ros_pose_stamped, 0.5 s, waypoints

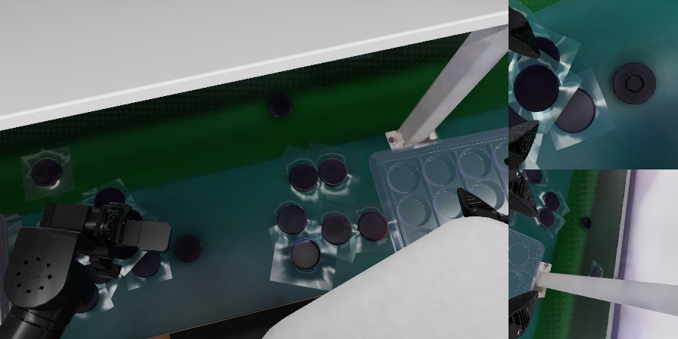R 271 -326 241, 78 25 -57, 29 -96 -2, 92. L 332 295 21, 0 0 -100, -94 34 0, 80. Camera 158 66 888, 29 -7 -95, -23 -97 0
right_pose: {position: {x: 0.2713, y: -0.3257, z: 0.2408}, orientation: {x: -0.878, y: -0.124, z: -0.456, w: 0.076}}
right_gripper: {position: 0.0924}
left_pose: {position: {x: 0.3315, y: 0.2952, z: 0.0210}, orientation: {x: -0.572, y: 0.820, z: 0.002, w: 0.001}}
left_gripper: {position: 0.0797}

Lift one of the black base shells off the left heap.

left_pose: {position: {x: 0.3320, y: 0.2931, z: 0.0195}, orientation: {x: -0.572, y: 0.820, z: -0.004, w: 0.001}}
left_gripper: {position: 0.0490}
